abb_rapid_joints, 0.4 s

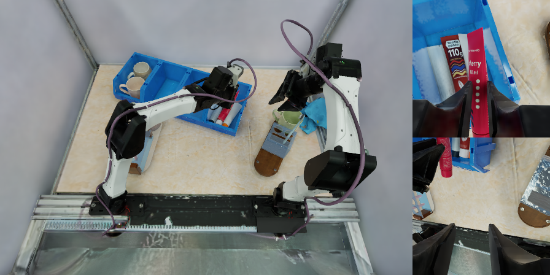R joints -8 83 95 -77 -25 18, 290 -264 279, 42 38 -83, -24 -83 -50, 40. L joints -48 119 100 -15 -6 -11, 394 -124 169, 62 -55 -56, -61 -79 10, 17. Camera -184 -14 874, 49 -1 -87, 1 -100 2
T_ROB_R: MoveAbsJ [-8.2,83.0,95.0,-77.4,-25.3,18.1], vmax, fine, tool0;
T_ROB_R: g_MoveTo 39.8;
T_ROB_L: MoveAbsJ [-48.4,118.8,99.9,-15.2,-6.4,-10.7], vmax, fine, tool0;
T_ROB_L: g_MoveTo 16.7;

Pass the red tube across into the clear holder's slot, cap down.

T_ROB_R: MoveAbsJ [1.5,94.4,104.7,-78.2,-45.7,37.3], vmax, fine, tool0;
T_ROB_R: g_MoveTo 50.1;
T_ROB_L: MoveAbsJ [-54.7,93.4,72.9,1.7,-12.9,20.0], vmax, fine, tool0;
T_ROB_L: g_MoveTo 0.0;
